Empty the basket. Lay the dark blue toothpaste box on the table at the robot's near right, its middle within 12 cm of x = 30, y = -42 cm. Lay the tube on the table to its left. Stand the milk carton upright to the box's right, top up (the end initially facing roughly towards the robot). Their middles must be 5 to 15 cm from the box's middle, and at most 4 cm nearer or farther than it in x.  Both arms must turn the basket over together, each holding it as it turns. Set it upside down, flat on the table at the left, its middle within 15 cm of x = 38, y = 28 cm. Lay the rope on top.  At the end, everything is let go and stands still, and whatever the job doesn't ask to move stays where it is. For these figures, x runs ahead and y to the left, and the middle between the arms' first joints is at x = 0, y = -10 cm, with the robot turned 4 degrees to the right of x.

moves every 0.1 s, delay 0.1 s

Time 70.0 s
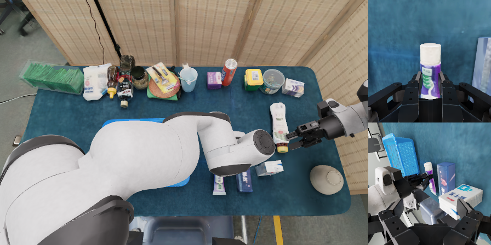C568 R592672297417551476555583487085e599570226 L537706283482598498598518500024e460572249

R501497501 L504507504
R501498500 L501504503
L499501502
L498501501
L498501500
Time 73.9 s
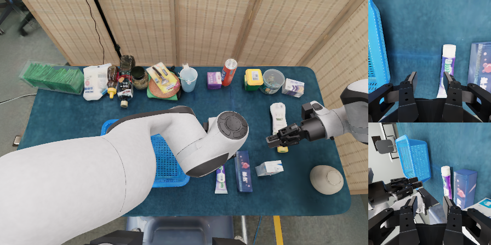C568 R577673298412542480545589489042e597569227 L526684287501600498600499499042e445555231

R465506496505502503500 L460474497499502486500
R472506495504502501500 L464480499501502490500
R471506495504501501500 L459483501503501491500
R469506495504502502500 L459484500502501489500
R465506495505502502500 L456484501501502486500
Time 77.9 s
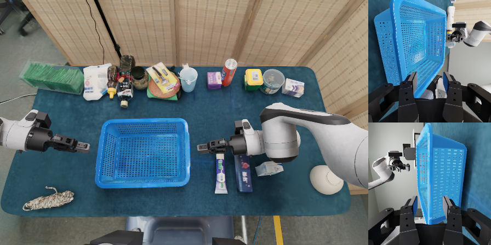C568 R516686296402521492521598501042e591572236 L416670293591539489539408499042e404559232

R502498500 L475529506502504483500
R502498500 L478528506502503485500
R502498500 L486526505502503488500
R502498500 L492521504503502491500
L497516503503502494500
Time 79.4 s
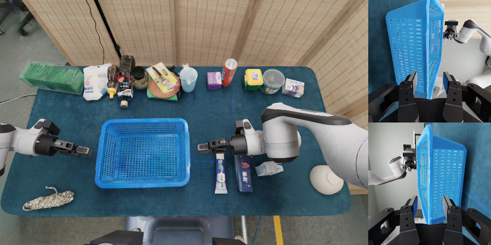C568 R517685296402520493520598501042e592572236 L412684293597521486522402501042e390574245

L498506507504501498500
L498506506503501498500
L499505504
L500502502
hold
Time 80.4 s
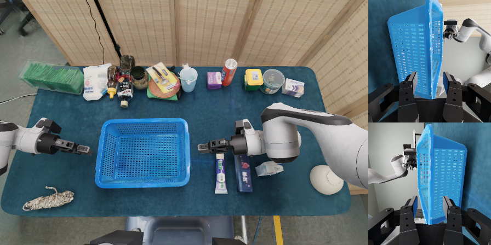C568 R517685296402520493520598501042e592572236 L411686294597520485520402497042e389577247

L500498499
L500498499
L500498499
L500498499
L500498499
L500498499
L500498499
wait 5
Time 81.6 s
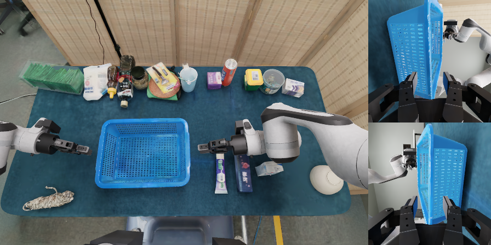C568 R517685296402520493520598501042e591572235 L411685294597520485520402497042e389577246

hold
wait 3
R490502502 L507502502500498500500
R483503503 L512503503
R478504504 L516505503
R477504505 L516505503500498501500
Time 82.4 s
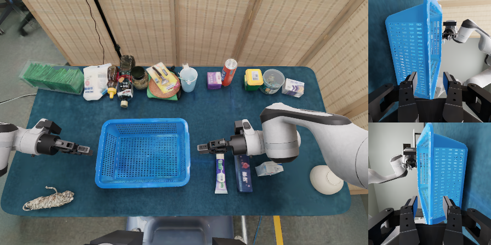C568 R516685295402520492520598501042e591572236 L412685294597519486519402498042e390576246

R478505507 L516505503
R480506507 L515504503
R482507507 L514504503
R484507507 L513504503
R484507507 L512504503
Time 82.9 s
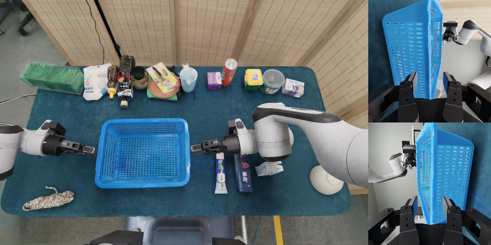C568 R510685295403521490521598502042e589572237 L417686294597519487519402499042e391575246

R483507507 L512504502
R485507507 L510504503
R487507507 L508503503
R490506508 L506503503
R491506508501503501500 L504503503
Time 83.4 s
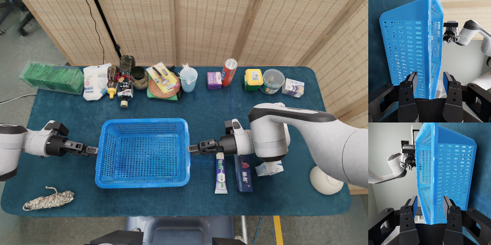C568 R507686295403522490522598501042e588572238 L419687293597519487519402499042e392575246

R493505506 L504503504
R495504505 L504503504
R498502504 L503502503
R500500504 L503501502
R501499504
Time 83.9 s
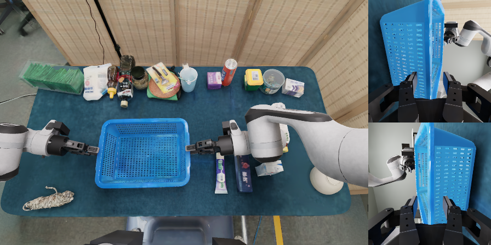C568 R505688296403521492521598501042e589574239 L420687294597520488520402499042e392575247

R502498504
R501499502
hold
hold
hold
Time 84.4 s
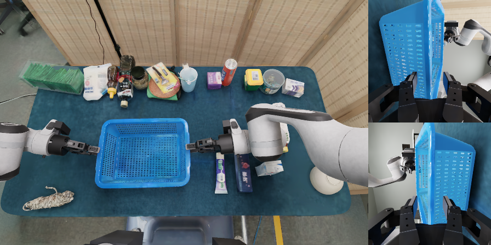C568 R505687297403521493521598502042e589574239 L420687294597520488520402498042e392575247

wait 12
R501499499499499500460 L499500500500500500460
R501499499499499500460 L499500500500500500460
R501500499499499500460 L499500500500500500460
R501500499500500500476 L499500500500500500476
R501500499500500500491 L499500500500500500490
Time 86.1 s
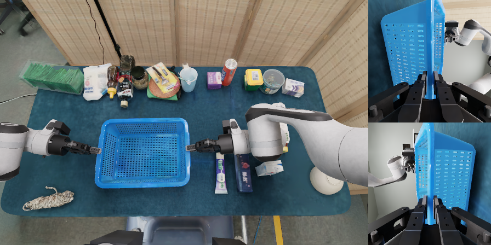C568 R505687297402521493521598501009e589574239 L420687294597520488520402498010e392574247

R501500499500500500490 L499500500500500500490
R501500499500500500490 L499500500500500500490
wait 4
R501490499498500500490 L499489500498500500490
R501479499496500500490 L499479500497500500490
R500469498489501499490 L498469502490500500490
R499461497483502498490 L497461503483501500490
R497463496478504497491 L496464505477502501490
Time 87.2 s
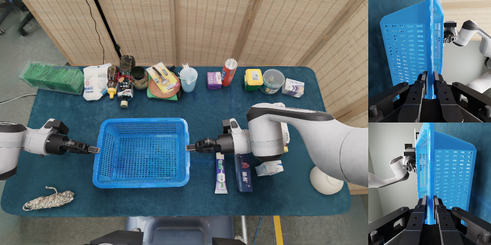C568 R505684296402518491518598496010e588573239 L420683294597519487519402502010e393573246

R496467493475505497491 L494471506474503501490
R493474490473507496491 L492479508472504502490
R492479488472508497491 L490486508471506503491
R490483487472509497491 L489491509471507504491
R488484487472509498490 L488496509471508504491
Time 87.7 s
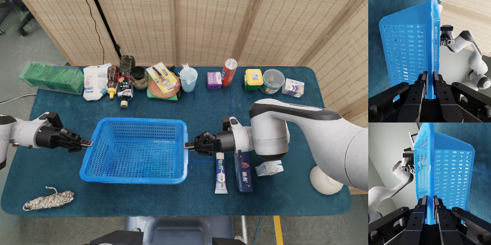C568 R503675295402515490518592465010e584567234 L418671297598513484518407533009e394571244

R487487488471509498490 L487503509471509505491
R486489488471510498490 L486507509471510505491
R485491489471510499490 L486511509471511506491
R484493489471510499490 L485512508471512506491
R484494490471510500490 L485513508471512507491
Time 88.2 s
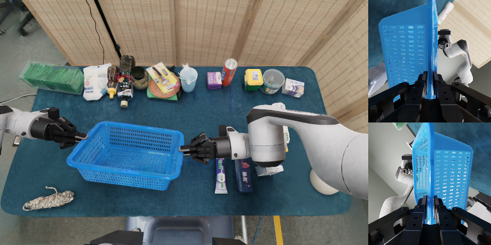C568 R498672290401511494512575435010e581564232 L414667301597510477523424561009e394575248

R483494491471510500490 L485513507471512507491
R482495492471510501490 L484513507471511507491
R482496492471511502490 L484513506472511507491
R481496493472512503490 L484513505472510508491
R481497493472512503490 L484513505472509508491
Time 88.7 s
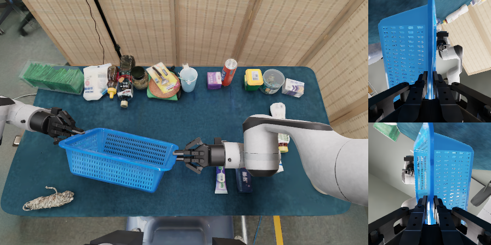C568 R493672287400505502500549413010e580563232 L410668305595505469529450582008e392584254

R481498493473512504490 L485513505473508508492
R482499493473513504491 L485512505473507507492
R482499494474513505491 L486511506473505507492
R482500494474514505491 L487511507473503507492
R482501494474514505491e485492496 L488511508474501507492
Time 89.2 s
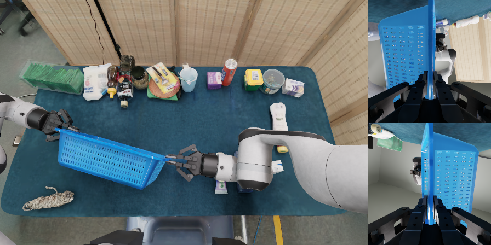C568 R486671284401499517483519403009e579563232 L405669307594502466533481592008e390591258

R483502494474514505492 L488510509474500507492
R483503494474513505492 L489509508474499508492
R483502494474513505492 L489508508474499508493
R484503495474513505493 L490508507475498508493
R484505495474513504493 L490508506475497509493
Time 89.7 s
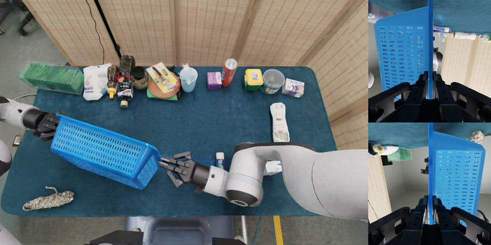C568 R480672282406498535466487407007e577563233 L400671310596502472528513595007e388594259

R485507495474513504493 L490510505475496510493
R485508494473512503493 L491511506475495511494
R486510495472511503493 L491511506476494512494
R487510495472511502493 L492512506476493513494
R488512496472510502493 L493511505477492514494
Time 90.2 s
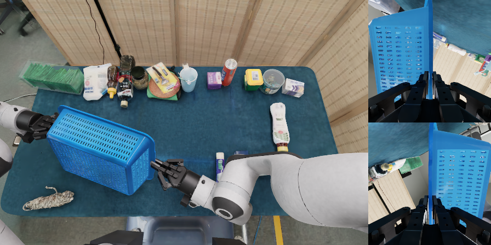C568 R474673281413504549454457423007e574562233 L394674310597508478517543589006e389594259

R489513496471509502493 L493511504477492514494
R490515497471509501494 L494511503477492515494
R491517498470509501494 L494511503477491516494
R491519499470508500494 L494514504478491517494
R490521500470507501493 L494517505478492519494
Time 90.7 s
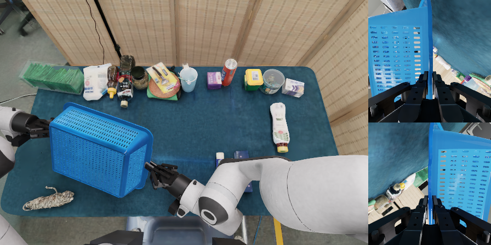C568 R469678280419520555448430450007e571561232 L389679310596521483498570572007e391592260

R489523500470506501493 L493520505478493520494
R487525499469506502493 L492524505477494520493
R487528498469505503493 L491527504476496520493
R487531497468504503493e507526531 L491530502475497520493
R489537496468503504492e510534537 L493536500474499520493
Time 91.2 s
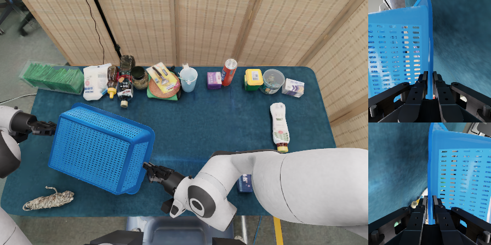C568 R466684281421535551448418476008e570562235 L386684312592535484479582553008e395591261

R490541496469502505493 L494542500474500519493
R491532495477501504492 L496536499480501514492
R491530495481500505492 L496536499482503512492
R491527496484500505492 L496534499484503510492
R491524497485499505492e505529524 L496533499485504509492
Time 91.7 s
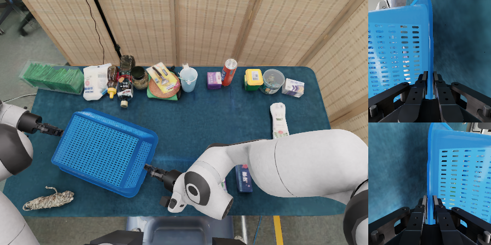C568 R466695280421545542451413502009e573571245 L386693311587544478464588532008e398593264

R491522498487499504492e501525521 L496531500487504509492
R491515498490499503492 L496525500489504507492
R491512498491499502492 L495522500491505507492
R491510498492499502492 L495520499492505506492
R492511499493498502492 L496519499492505506492
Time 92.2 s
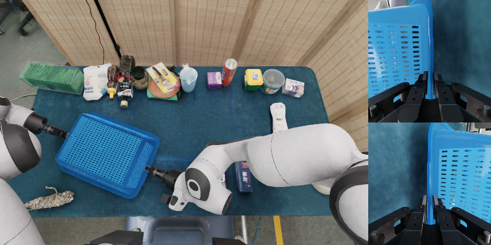C568 R466702280420546538454412512009e575578250 L386700312586545474460589523008e398598266

R493512499493498502492 L496520499492505506492
R493513498493498502492e499515511 L497521498492505506492
R493512498493499502492e498514510 L497520498492505506492
R493509497494499501492 L497518498493505505492
R492506498495499501492 L496515498494505505492
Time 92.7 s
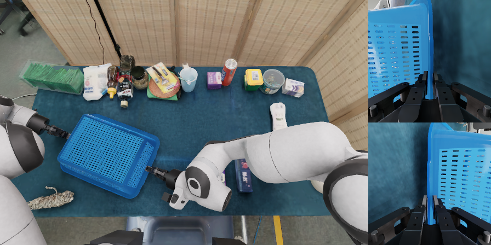C568 R465705280419547536456412515009e576581252 L385703312585545473459589519008e398601267

R493503498496498501492 L496512499495505505492
R493502499497498501492 L497510499496505504492
R493502499497498501492 L497510498496505504492
R493502498497498501492 L497510498496505504492
R493502498 L497510498496505504492
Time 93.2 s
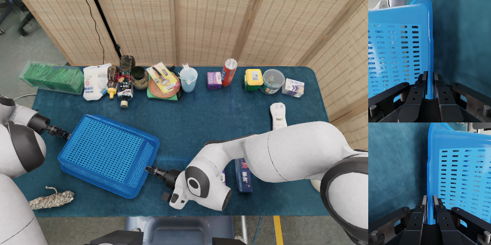C568 R465706280419547535456412517009e576582253 L385704312584546471458589518008e398602268

R494501499 L498508498497504503492
R496500499 L499506499498503502492
R497498500 L500503498
R498497501 L501500498
R499497501 L501499498
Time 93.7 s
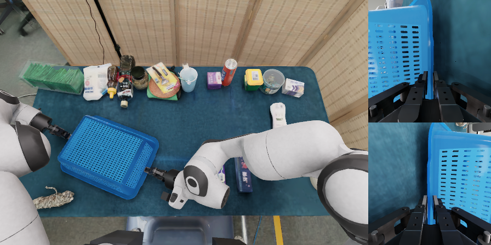C568 R464707279418547533457412519009e576584254 L384707312581548466455588518008e399604269

R499497502 L501498498
R499497501 L502498498
R499497501 L502498498
R499497501 L502498498
R499497501 L502498498
R499497501 L502498498
R499497501 L502498499
R499497501 L503498499
R500498501 L503498499
R500498501501501500514 L503498499500500499514
R500498501501501500511 L503498499500500499511
R500498501501501500511 L503498499500500499511
L504497499
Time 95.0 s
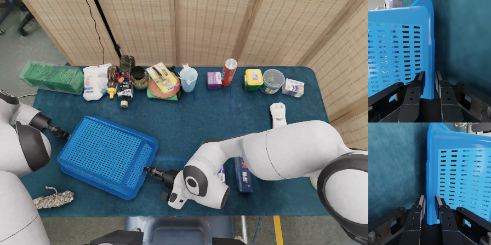C568 R463706279418546533457411518019e575584254 L383707311581548466455587517019e399605269

R503501501 L504497500
R505503501 L503496500
R505503501 L503496500
R505503501 L503497500
R504502501 L503497501
R503501500 L502498501
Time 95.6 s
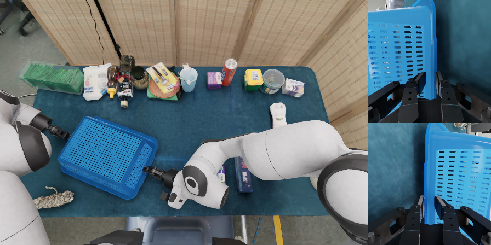C568 R463706280418546533457411517019e575584254 L384707311581548466455588517019e399605269

L501498501
R505499498 L496497503
R509498496 L492497505
R514497493 L486496507
R520495491 L479495509
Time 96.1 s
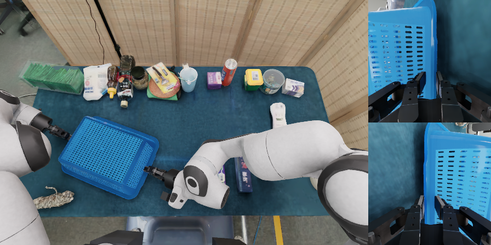C568 R464706280418547533456412517019e576583253 L385706311581547465456588517019e399605269

R525491490 L473493512
R528488487 L468493514
R526485491500495498500 L467484509502500502500
R523485494501490496500 L469477504503502503500
R518489496500491496500 L476484501502502504500
